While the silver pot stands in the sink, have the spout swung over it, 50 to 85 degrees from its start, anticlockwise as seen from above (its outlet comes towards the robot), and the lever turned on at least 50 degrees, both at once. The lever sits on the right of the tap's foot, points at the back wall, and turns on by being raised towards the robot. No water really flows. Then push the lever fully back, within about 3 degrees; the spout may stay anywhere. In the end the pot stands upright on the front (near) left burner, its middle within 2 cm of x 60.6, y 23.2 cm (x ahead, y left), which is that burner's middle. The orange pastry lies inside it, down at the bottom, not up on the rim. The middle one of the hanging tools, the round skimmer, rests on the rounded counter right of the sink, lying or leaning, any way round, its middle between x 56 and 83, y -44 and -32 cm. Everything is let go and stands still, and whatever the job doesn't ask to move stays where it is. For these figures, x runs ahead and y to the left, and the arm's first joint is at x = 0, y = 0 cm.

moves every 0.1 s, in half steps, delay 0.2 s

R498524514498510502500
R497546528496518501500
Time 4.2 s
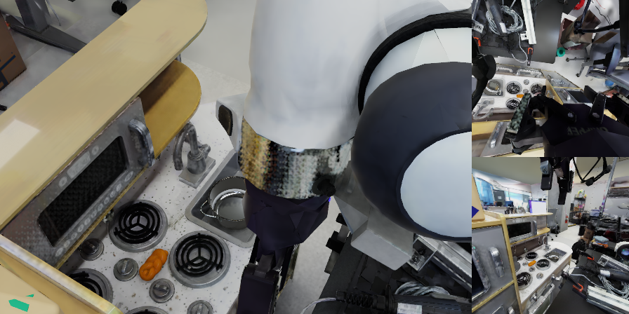C552 R512626298493597476468475409084e634537296

R495570544493528503500
R493582552491534503500
R493584552489536502500
R493584552489536504500
R491582551489538504500
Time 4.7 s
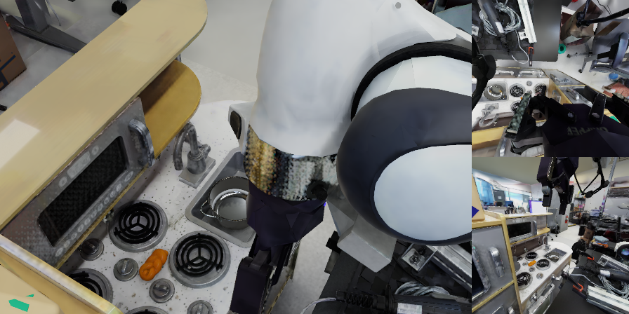C552 R512636304489596475458473413084e632537297

R492578549489538504500
R492580549491538505494
R489580551491538505494
R490578549491536503500
R491580551489538502500
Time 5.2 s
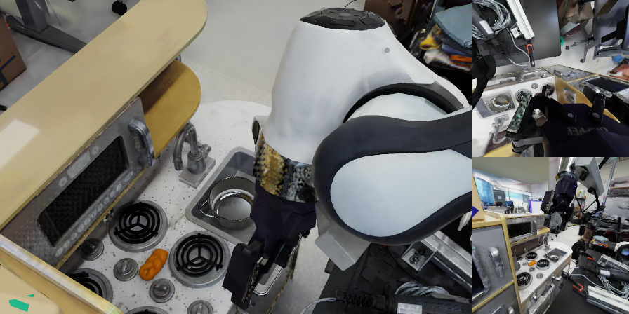C552 R511651313482594473441467426080e625536299

R489582553489538502500
R489580553491536503500
R490582557493534503500
R490584557493534505500
R490582557493532505500
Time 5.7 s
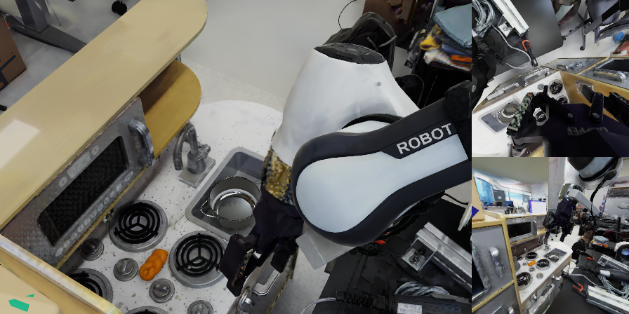C552 R511666322474593473426463444078e615536304

R488582559495532503496
R483582562497530504495
R477582565499530504500
R477558551500522502500
R474558556504520503500
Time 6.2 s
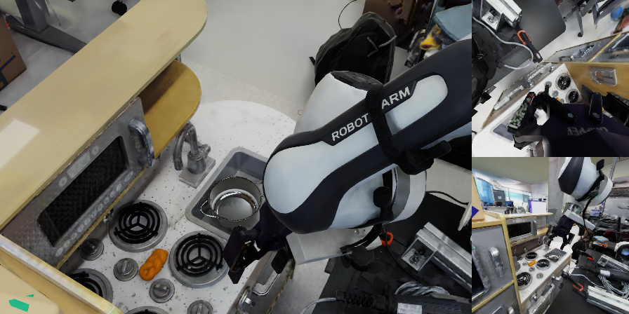C552 R511680331467591475417459462074e602538309

R469558564508522503500
R467564574509524506500
R473552560508518503500
R472554566510516502500
R467554574514516500500
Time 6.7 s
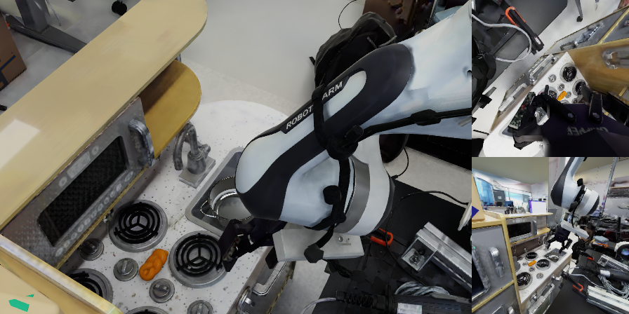C552 R508691340463591482413459474074e589543314

R462556583518518501500
R467544565514514502500
R464544569520512501494
R460540578524510500494
R457540586531510499500
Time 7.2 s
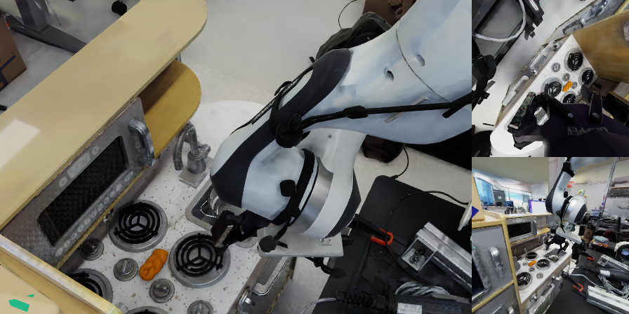C552 R505699351461592493411461479073e578549318

R452538591535508498500
R449536595539506497500
R453530583536502494500
R451522587542500493500
R448516591546498492500
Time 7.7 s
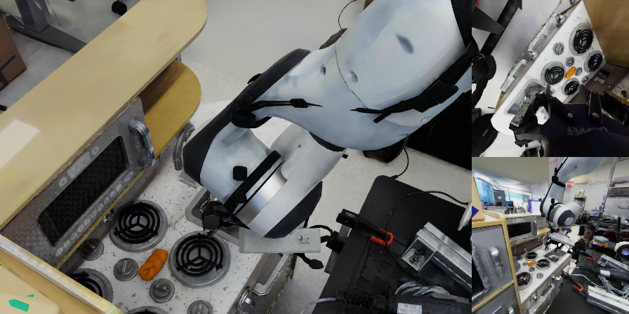C552 R499705366461591511409464477067e567557320

R457510574538498492500
R454508577542498491500
R453510583546498490500
R463506575538498492500
R458508578542496491496
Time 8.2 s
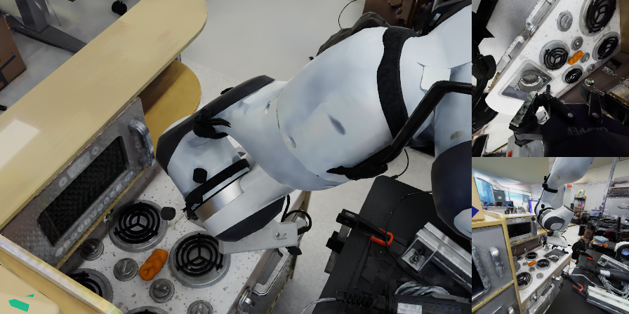C552 R492707378464588530409472470067e555568310

R455508586544496489500
R463504575540498493500
R458506580542498491500
R455506586546498492500
R461502572540498493500
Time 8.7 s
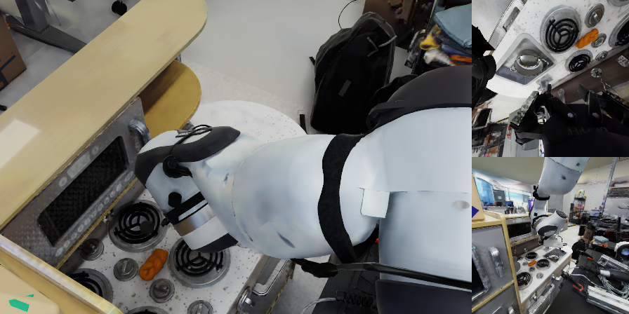C552 R486708391466581548409483463063e546583297

R458510578538500494500
R456518582536500494500
R458518580533502498500
R457530584527502498492
R459544584520502499492
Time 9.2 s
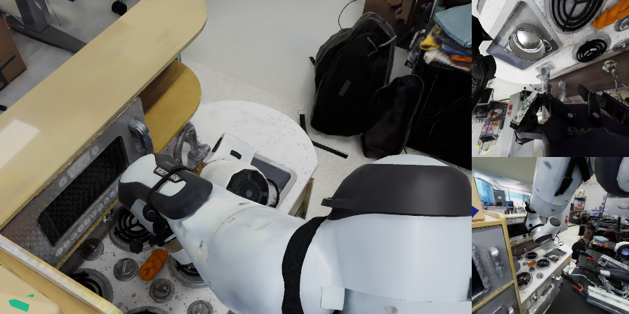C552 R480709403468571563409496459063e541602292

R466540571514502500494
R467540572510502502500
R468538566506502501500
R472524546504502501492
R478512531504504503492
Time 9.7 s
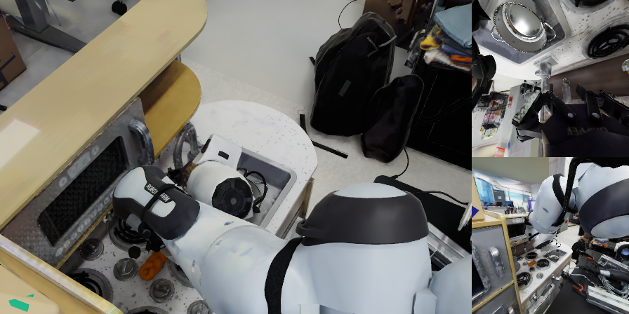C552 R476717414469566568409500458055e538618298

R483500517504504503493
R486496508
R489496502
R491498503
R495500503
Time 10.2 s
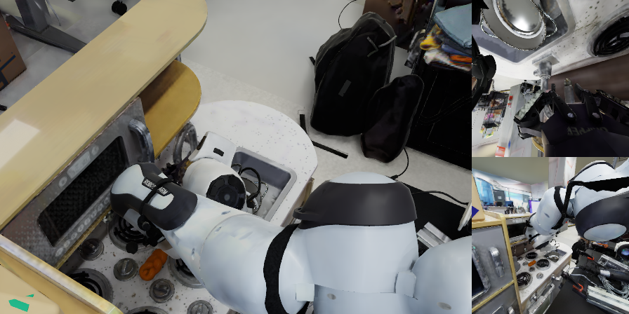C552 R473719419469565569409500459046e538622304

R499500506
R501500506
hold
R502500498498498500484
R503500496498496500484
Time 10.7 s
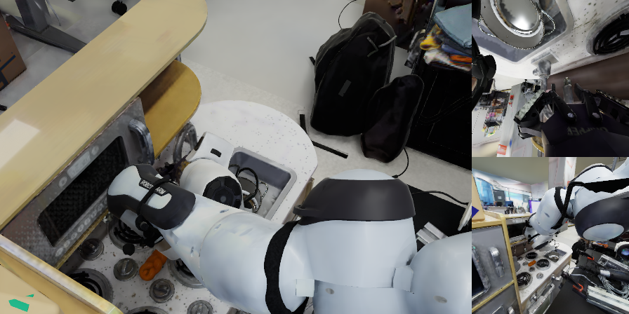C552 R473719419469564570409500460046e538623305

R514502490491484494487
R525502486483470491500
R541496485480462486500
R556488483476458484500
R562480480476458484500
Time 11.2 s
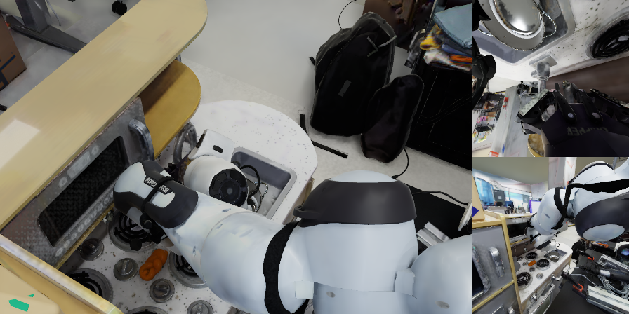C552 R473722419465568565412500452030e538621304

R566478481475458481500
R565476485477456482500
R563476486477456482500
R560476492477456482500
R558476496477456482500
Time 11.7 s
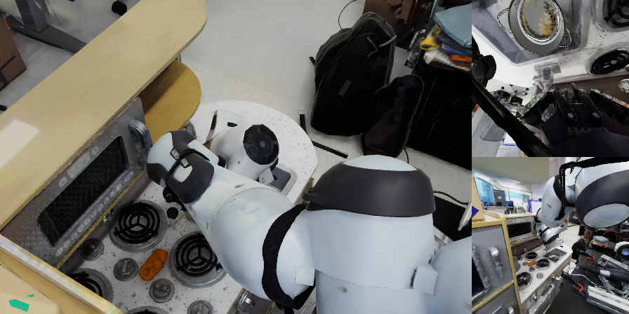C552 R480723419460580545428503431030e538612303

R551476501478458484500
R542476501482462487500
R535478500486468489500
R523480494491478494500
R517482493491482494500
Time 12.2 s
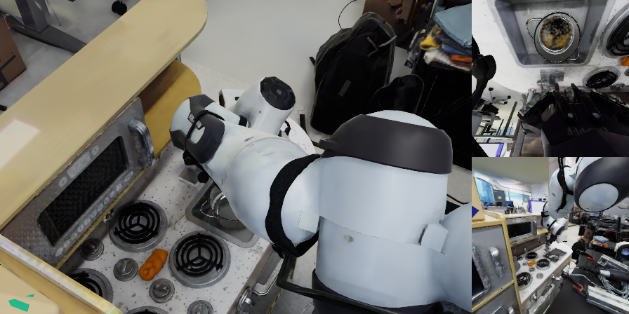C552 R489723421462589526448503415030e539605309

R515482493491482494500
R517482495491480492500
R518482501491478494500
R515482505492482497500
R510482504494486499500
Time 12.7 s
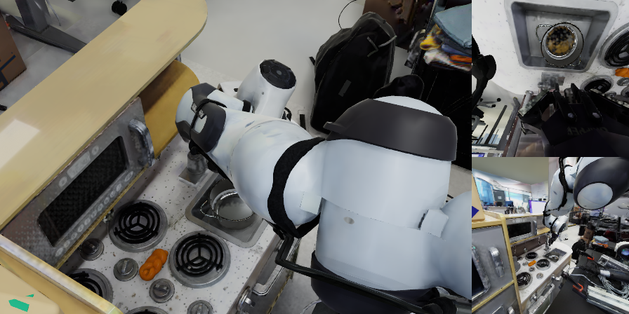C552 R492723422466592518458503409030e540603313

R504482499496492501500
R499482496495494503500
R497482493495496503500
R497482491495496503500
R499482494
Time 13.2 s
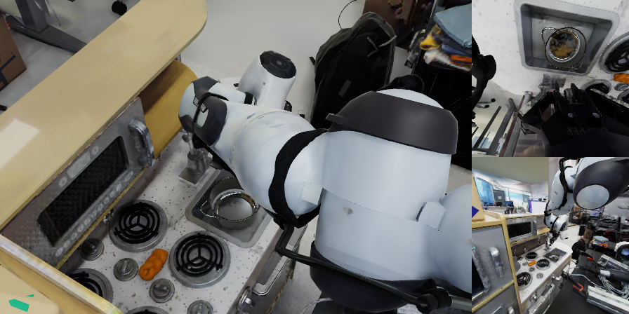C552 R494723423468594515464502407030e540603315

R501486494
R505492495
R507498495
R507502495
R505502497
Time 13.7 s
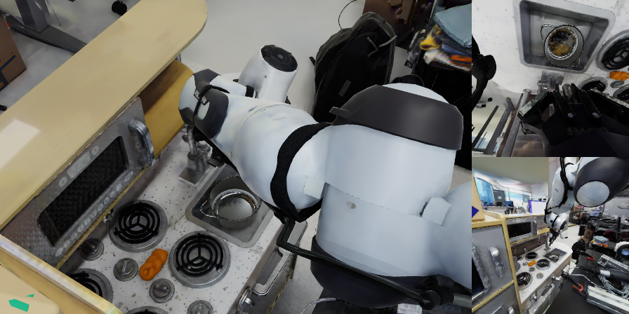C552 R493720423466593513465500406030e541602315

hold
hold
hold
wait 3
R516484489500500500514
R534468479500500500514
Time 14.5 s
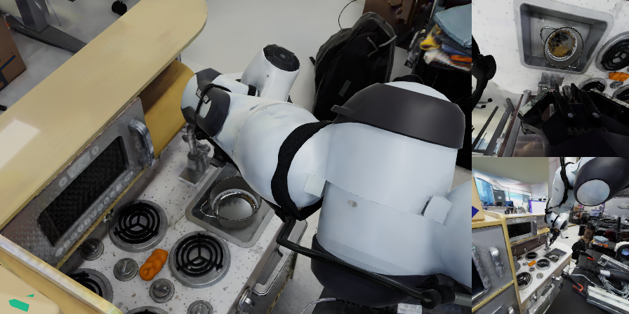C552 R494720422466593512465500406030e541601315

R563444474497504504511
R586424474495508507500
R577438503489516516500
R560460529481522525500
R533488556476526534495
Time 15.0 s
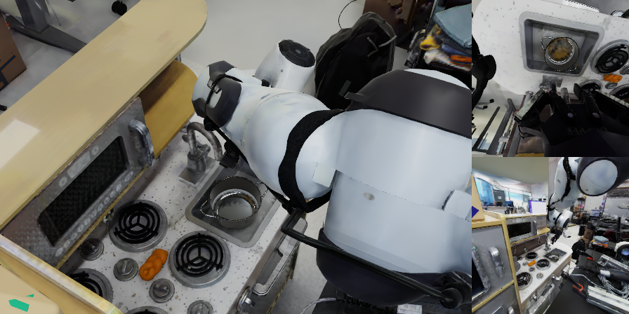C552 R502715420466593512463499407044e542595314

R511508581475526540495
R483526590478522545495
R456538594482516548500
R452534577488512536500
R443546573490508533500
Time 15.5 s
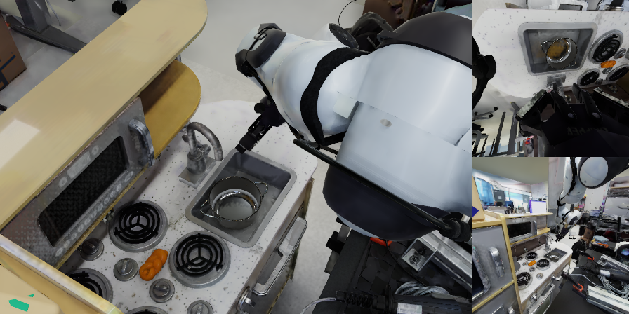C552 R508713427450586504453477415038e547589327

R433556570493504531500
R432562563493502529500
R432570567493502531500
R433574572492502533500
R440572569492502533500
